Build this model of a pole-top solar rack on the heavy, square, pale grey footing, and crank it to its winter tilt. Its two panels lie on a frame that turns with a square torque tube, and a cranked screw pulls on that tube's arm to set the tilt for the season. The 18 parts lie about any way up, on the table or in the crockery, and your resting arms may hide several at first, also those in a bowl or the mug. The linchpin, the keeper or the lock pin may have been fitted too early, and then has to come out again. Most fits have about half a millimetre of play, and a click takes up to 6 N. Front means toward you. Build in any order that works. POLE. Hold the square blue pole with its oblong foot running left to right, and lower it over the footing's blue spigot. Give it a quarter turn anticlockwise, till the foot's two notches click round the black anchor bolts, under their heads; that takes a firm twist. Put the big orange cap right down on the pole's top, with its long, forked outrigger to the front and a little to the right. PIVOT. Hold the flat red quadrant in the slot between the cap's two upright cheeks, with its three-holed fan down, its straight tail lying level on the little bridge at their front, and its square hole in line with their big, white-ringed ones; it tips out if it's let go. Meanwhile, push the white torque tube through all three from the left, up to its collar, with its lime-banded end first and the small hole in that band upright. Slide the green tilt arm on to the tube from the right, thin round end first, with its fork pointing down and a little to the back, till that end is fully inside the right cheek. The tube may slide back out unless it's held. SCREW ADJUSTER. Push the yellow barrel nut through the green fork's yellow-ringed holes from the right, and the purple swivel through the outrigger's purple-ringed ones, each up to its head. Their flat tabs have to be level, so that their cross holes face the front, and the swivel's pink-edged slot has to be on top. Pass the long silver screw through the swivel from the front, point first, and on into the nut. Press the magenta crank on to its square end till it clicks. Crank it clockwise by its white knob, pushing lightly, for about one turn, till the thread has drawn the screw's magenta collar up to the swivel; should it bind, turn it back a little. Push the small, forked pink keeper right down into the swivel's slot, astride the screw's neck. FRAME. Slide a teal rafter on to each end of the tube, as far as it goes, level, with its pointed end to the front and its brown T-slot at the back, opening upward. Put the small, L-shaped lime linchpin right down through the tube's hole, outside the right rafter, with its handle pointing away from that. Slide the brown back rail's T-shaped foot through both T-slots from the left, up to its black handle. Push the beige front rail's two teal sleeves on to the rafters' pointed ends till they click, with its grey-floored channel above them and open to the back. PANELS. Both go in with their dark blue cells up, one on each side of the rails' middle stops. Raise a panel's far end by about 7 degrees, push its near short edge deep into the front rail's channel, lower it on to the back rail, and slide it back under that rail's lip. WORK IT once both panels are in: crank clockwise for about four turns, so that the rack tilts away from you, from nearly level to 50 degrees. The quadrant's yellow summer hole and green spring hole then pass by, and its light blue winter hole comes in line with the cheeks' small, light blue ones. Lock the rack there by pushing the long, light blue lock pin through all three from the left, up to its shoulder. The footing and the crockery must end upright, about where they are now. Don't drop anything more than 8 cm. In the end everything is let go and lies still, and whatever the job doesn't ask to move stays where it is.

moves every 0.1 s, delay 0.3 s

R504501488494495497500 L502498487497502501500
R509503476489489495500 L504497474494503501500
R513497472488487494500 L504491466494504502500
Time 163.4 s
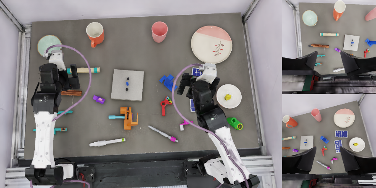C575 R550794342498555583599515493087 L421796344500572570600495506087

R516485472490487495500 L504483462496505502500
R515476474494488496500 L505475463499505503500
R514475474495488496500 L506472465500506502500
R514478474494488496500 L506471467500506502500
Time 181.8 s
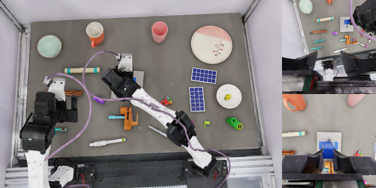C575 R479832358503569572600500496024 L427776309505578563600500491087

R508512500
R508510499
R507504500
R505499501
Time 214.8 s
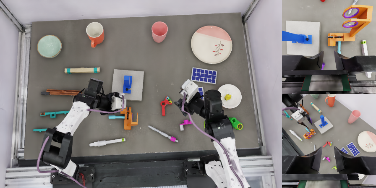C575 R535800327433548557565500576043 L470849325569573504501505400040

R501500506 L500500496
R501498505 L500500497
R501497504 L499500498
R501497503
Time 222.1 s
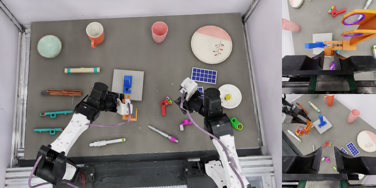C575 R536801329435549557566500575043 L476832332568565532499545411032

L504451523531502496490
L504450522532502496490
L503449522532502495490
L503449522532501495490
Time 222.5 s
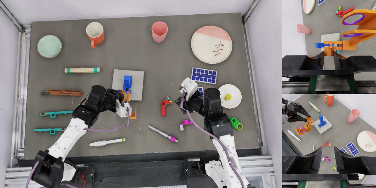C575 R536801329435549557566500575043 L476827336569559542498560420032

L501447522533501495490
L500446523533500495490
L499444522534500495490
L499442521534500495490
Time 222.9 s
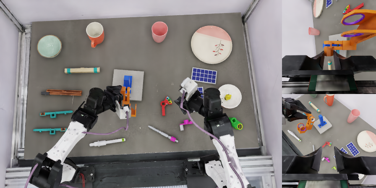C575 R536801329435549557566500575043 L477821340571548552497576435032

L499441520535500495490
L499440519535500495490
L498440518535500495490
L497441518534500495490
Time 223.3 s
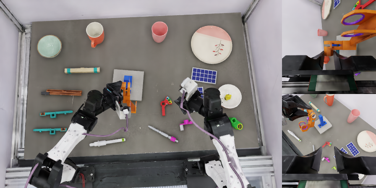C575 R536801329435549557566500575043 L477816344572536559496588452032

L496445518534499495490
L495449518533499495490
L495454517531499495490
L494453516530500496490
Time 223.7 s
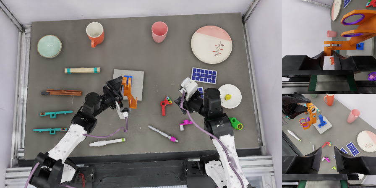C575 R536801329435549557566500575043 L478807347574520564497596473032

L494460520526500496490
L494468522522499496490
L494473520518499496490
L495475514514499496490
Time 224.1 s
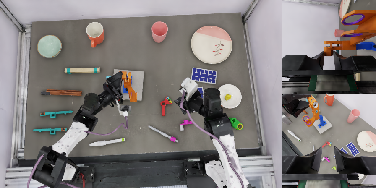C575 R536801329435549557566500575043 L478804351574510566497599489032

L495471509513499496490
L495473507511499497490
L495477506510499497490
L495480506509499498490
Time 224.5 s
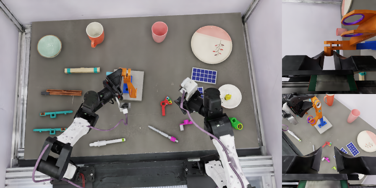C575 R536801329435549557566500575043 L478807355574506567497600494032

L494482506509499498490
L494485506508498498490
L494488506507498498490
L493487505507498498490
